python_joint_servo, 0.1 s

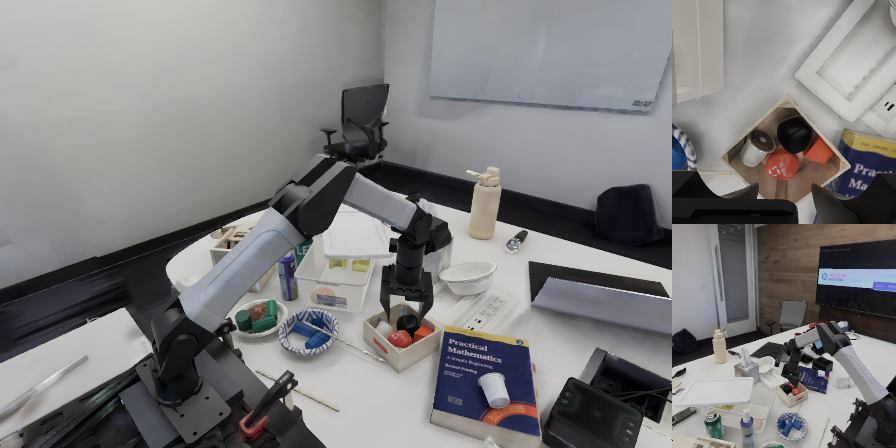R joints -13 148 113 -51 -9 -47, 456 -115 96, 12 12 -99, 57 -82 -4, 64. Camera -105 -469 663, 63 63 -44, 69 -72 -4
arm.servo_j([-0.232, 2.576, 1.976, -0.884, -0.151, -0.823])
arm.gripper.move(0.064)

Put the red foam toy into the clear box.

arm.servo_j([-0.229, 2.581, 1.967, -0.879, -0.152, -0.817])
